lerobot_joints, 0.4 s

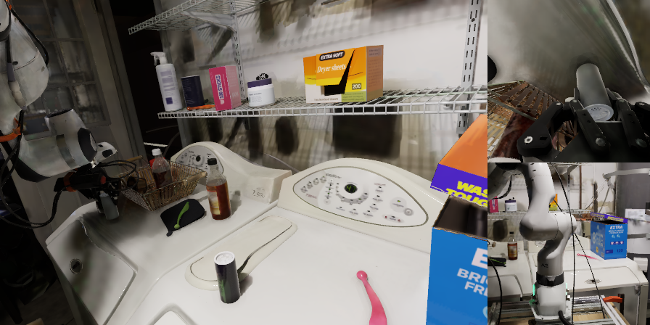R joints 32 21 19 -127 -27 166 25, 371 511 61, 21 27 -94, -77 63 1, 42. Camera 202 -486 412, 58 76 -29, 76 -64 -13
{"j1.pos": 32.2, "j2.pos": 21.2, "j3.pos": 19.5, "j4.pos": -127.1, "j5.pos": -27.2, "j6.pos": 165.7, "j7.pos": 25.0, "grip.pos": 47}

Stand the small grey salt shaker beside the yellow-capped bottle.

{"j1.pos": 33.7, "j2.pos": 22.6, "j3.pos": 17.6, "j4.pos": -126.0, "j5.pos": -28.8, "j6.pos": 166.2, "j7.pos": 26.7, "grip.pos": 72}
